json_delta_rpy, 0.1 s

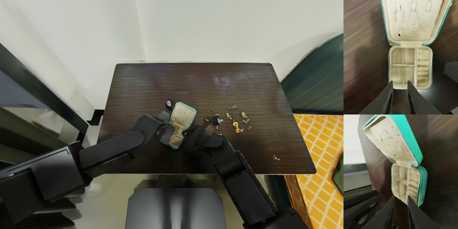R 448 -33 83, 53 54 -65, -32 -58 -75, 19. L 465 49 89, 36 -21 -91, -51 -86 0, 21. Base. Camera 221 24 637, 50 0 -87, 0 -100 0

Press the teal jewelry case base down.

{"right": {"position": {"x": -0.1, "y": -0.2, "z": -3.2}}}
